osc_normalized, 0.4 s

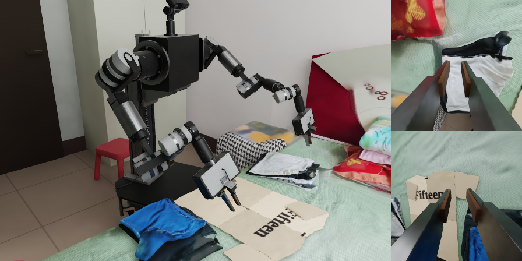R 636 -579 219, 47 14 -87, -34 -88 -32, 23. L 780 160 192, 30 15 -94, -23 -95 -22, 17. Base. Camera 904 -1422 798, -41 84 -34, 90 44 0

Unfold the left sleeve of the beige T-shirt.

[0.130, 0.185, -0.002, -0.001, 0.000, 0.060, 0.39, 0.000, 0.000, 0.000, 0.000, 0.000, 0.000, 0.58, 0.011, -0.021, -0.064]
